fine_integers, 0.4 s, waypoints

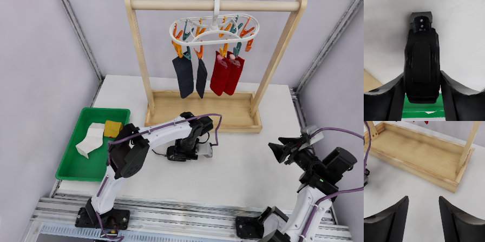R 260 -331 231, 85 51 -14, 51 -86 -1, 43. L 281 37 52, 0 10 -100, -100 6 1, 44. Camera -107 -13 889, 56 4 -83, 6 -100 -1
26021,-33070,23055,-20670,-5564,-17829,4335,28109,3747,5241,-21113,22322,1113,4430

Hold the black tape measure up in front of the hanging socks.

26020,-33054,23031,-20668,-5559,-17816,4386,28587,2714,10604,-21884,22197,41,0
